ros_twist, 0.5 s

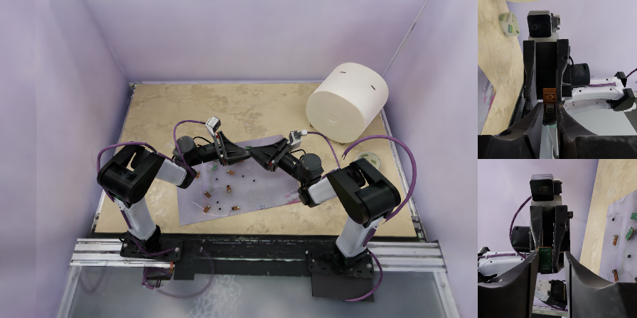R 303 -13 173, 57 82 7, 13 0 -99, 28. L 291 13 178, 34 -94 6, -16 1 99, 13. Camera -139 -23 915, 48 7 -87, 8 -100 -3

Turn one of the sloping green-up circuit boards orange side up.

right_twist: {linear: {x: -0.009, y: -0.022, z: -0.001}, angular: {x: 0.01, y: -0.01, z: 0.00}}
right_gripper: {position: 0.028}
left_twist: {linear: {x: 0.007, y: 0.030, z: -0.009}, angular: {x: 0.12, y: -0.02, z: -0.04}}
left_gripper: {position: 0.000}
